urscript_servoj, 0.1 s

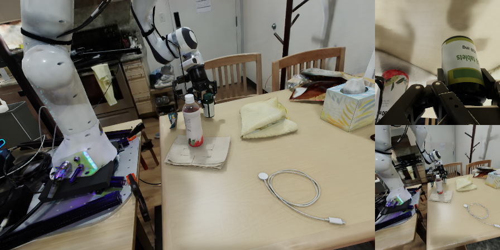R joints 26 25 6 -126 -44 128 145, 460 174 90, 10 -53 -84, 98 21 -2, 49. Camera 298 -599 480, 6 85 -52, 97 -17 -17
servoj([0.4518, 0.4356, 0.1114, -2.1973, -0.7620, 2.2419, 2.5337])
rq_move(114)

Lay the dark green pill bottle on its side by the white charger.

servoj([0.3042, 0.2512, 0.1093, -2.3188, -0.6162, 2.3527, 2.3358])
rq_move(229)
